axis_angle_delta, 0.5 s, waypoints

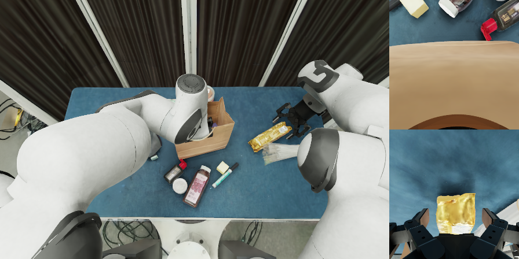R 551 -395 30, -31 49 -82, -85 -52 1, 80. L 495 -25 113, 0 0 -100, -24 97 0, 55. Camera 182 -44 885, 39 2 -92, 2 -100 -2

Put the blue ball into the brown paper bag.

right position: 0.1 0.1 0.0; rotation: 0.71 -0.46 -0.52 0.2; gripper: 4.0
left gripper: 7.2
